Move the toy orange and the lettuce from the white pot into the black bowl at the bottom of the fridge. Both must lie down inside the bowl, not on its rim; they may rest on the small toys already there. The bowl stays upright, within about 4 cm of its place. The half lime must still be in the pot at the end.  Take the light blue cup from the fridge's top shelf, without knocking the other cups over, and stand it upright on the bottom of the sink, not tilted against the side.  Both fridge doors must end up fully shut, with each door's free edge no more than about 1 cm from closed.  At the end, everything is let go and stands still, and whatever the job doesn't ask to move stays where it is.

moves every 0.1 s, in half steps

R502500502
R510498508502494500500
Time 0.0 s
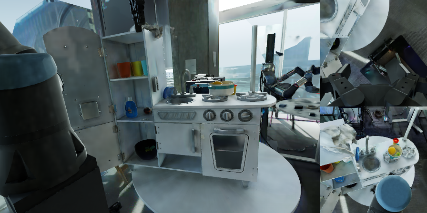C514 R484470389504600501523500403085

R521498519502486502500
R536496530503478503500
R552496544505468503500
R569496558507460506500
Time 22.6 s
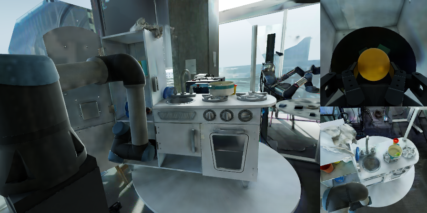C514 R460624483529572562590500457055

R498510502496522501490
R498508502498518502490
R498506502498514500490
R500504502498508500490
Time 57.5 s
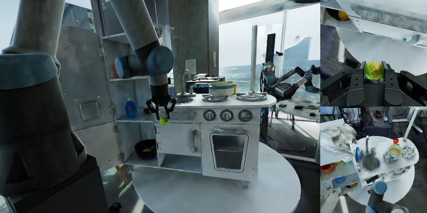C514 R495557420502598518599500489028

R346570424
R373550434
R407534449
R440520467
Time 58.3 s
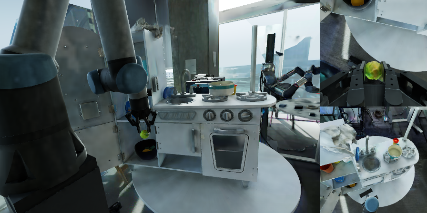C514 R473566409502598518599500489028

R496502499
hold
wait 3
R503502505
R508508518503504497490
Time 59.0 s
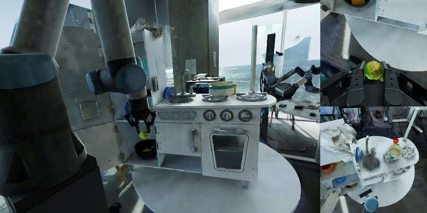C514 R473566409502598517599500489028

R516516540506506491490
R522528568509510486490
R525540595514512481490
R521554621520516476490
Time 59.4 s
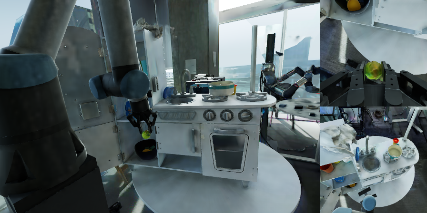C514 R474569414506598519599497486028

R511568641526518475490
R494580654534522475490
R472590660540524476490
R448598655546524477490
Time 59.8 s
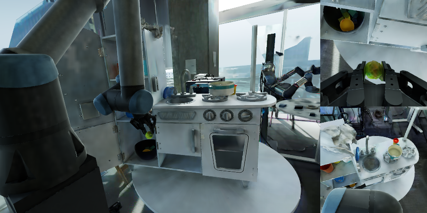C514 R475577431518594529597488477028

R424604643551524482490
R406606625554522485490
R390604603557522492490
R381600577556520496490
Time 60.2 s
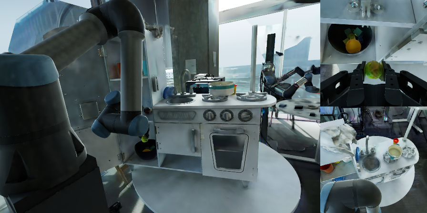C514 R465591449530583547592487464028

R382590553553516501490
R389578531548514504490
R406564517540510504490
R429546507530508504490
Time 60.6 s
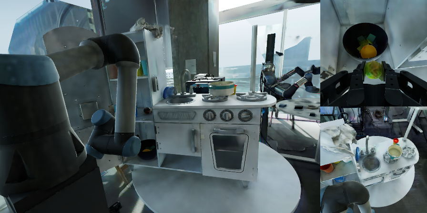C514 R451601454532573561590496457028

R454528503520504502490
R473516500512502503490
R487508501506502501490
R496504501
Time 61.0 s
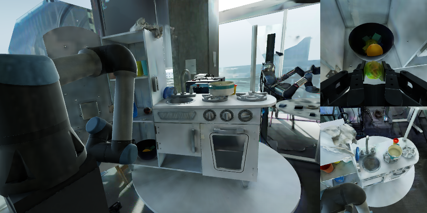C514 R447604454533569565589500455028

R498500502
hold
hold
hold
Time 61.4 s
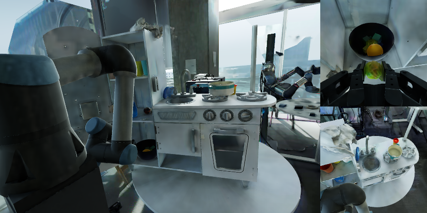C514 R447604454533569565589500455028

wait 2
R503504513503498497490
R507508524507498495490
R509512533509500494490
R510516539511500494490
R512516541511500494490
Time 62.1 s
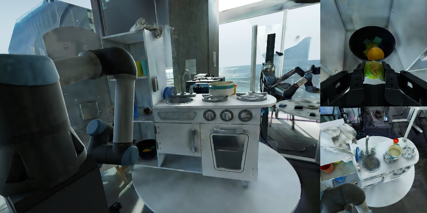C514 R448605458534566567589500455028

R511518543511500494490
R513518544514500493490
R513518546514500493490
R509514535511500494490
